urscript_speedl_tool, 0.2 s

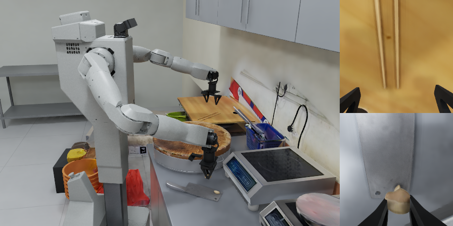R 196 838 1366, 1 100 1, 43 -2 90, 25. L 320 734 2254, -1 100 -3, -68 2 73, 89. Camera 935, 0 34 94, 100 0 0

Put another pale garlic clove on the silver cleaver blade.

speedl(in_tool([-0.078, -0.085, 0.078, 0.00, 0.00, 0.00]), a=5) # right
rq_move(255) # right
speedl(in_tool([0.000, 0.000, 0.000, 0.00, 0.00, 0.00]), a=5) # left
rq_move(0) # left
